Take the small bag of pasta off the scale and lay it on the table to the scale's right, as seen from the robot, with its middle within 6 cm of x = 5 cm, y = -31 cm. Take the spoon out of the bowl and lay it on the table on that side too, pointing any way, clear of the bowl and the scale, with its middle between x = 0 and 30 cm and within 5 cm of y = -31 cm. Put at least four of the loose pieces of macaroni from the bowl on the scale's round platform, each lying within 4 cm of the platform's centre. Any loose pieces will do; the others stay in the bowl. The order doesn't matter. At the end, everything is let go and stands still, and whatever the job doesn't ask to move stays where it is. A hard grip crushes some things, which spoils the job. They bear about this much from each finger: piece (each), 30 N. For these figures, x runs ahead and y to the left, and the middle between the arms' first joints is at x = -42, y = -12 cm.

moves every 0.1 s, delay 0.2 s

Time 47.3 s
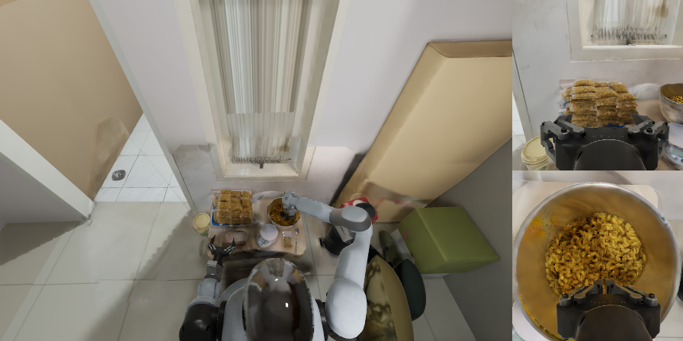C551 R542821406500599512600500506006e599703341 L452787369510530595599502489102e441760206

R498478503
R498491502
hold
hold
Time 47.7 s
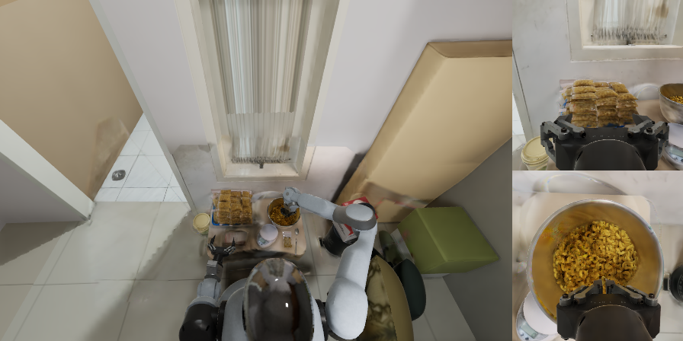C551 R542812407499599512600500506006e601698341 L452787369510530595599502489102e441760206

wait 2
R500487501502502500500
R500475501504503500500
R490460498508505500500
R481453494510507499500
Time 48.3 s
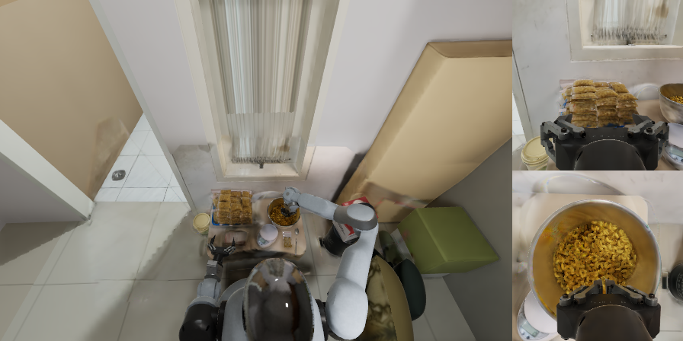C551 R542809407500599514600499504006e602697340 L452787369510530595599502489102e441760206

R469465488509505500500
R464482486508504500500e497511502
R465492483506503500500e493519504
R460499481505503502500
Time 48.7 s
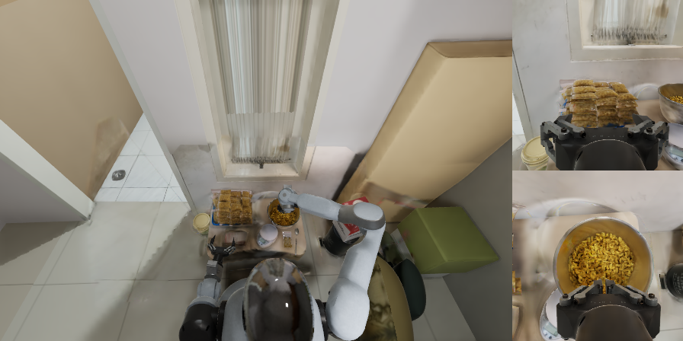C551 R536795405504596527600498494006e604692339 L452787369510530595599502489102e441760206

R462502482506503500500
R463505481505503500500
R468515483504502500500
R474525487504502500500
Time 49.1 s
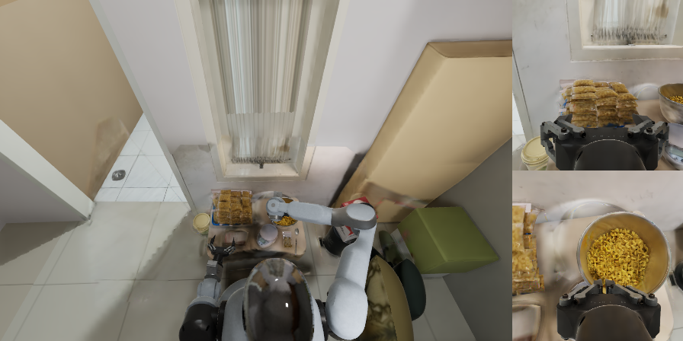C551 R522793399505594535599499487006e599697342 L452787369510530595599502489102e441760206

R479530487503502499500
R489534491
R498537496
R504537499
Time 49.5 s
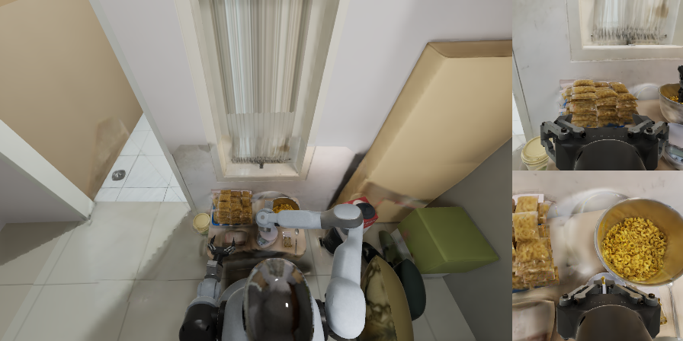C551 R512801394506591540599500484006e590703345 L452787369510530595599502489102e441760206

R502527498
R502521499
R501519500
R502518500
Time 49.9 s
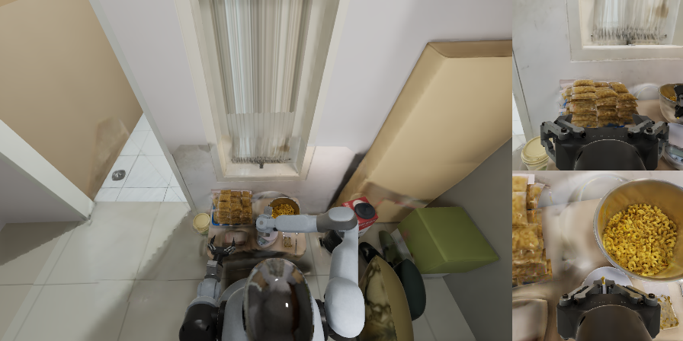C551 R512813394507591540599500484006e588709345 L452787369510530595599502489102e441760206

R501515500
R501512500
R501511499
R501510499
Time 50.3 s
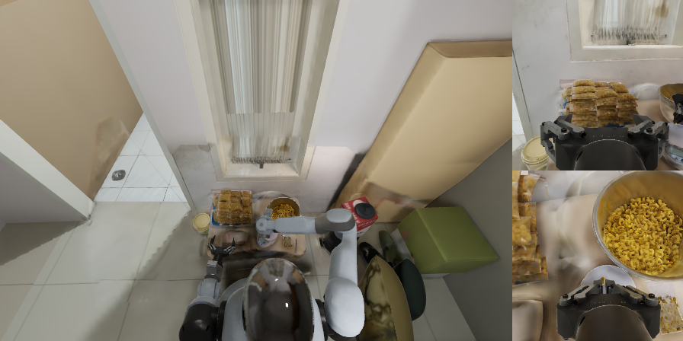C551 R513818394507591540599500484006e587712345 L452787369510530595599502489102e441760206

R501510500
R501510500
R500508500
R500505499
